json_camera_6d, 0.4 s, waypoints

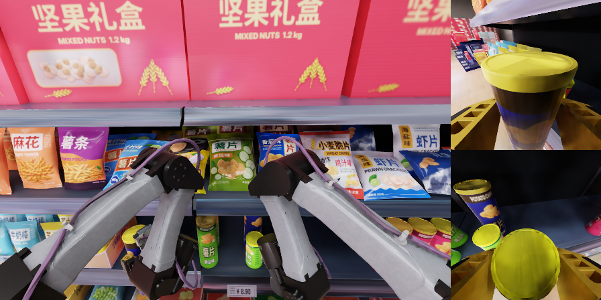R 184 306 655, 29 1 96, 96 7 -29, 66. L -254 299 632, -72 -9 69, 68 -30 67, 68. Camera 385, -2 -91 -40
{"right": {"position": [0.184, 0.306, 0.655], "rotation": [0.067, -0.998, -0.011, 0.956, 0.067, -0.287], "gripper": 0.066}, "left": {"position": [-0.254, 0.299, 0.632], "rotation": [-0.146, -0.949, -0.280, 0.677, -0.303, 0.671], "gripper": 0.068}}

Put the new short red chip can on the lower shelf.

{"right": {"position": [0.285, 0.306, 0.785], "rotation": [0.047, -0.997, -0.059, 0.966, 0.061, -0.250], "gripper": 0.056}, "left": {"position": [-0.254, 0.299, 0.632], "rotation": [-0.146, -0.948, -0.282, 0.676, -0.304, 0.671], "gripper": 0.057}}
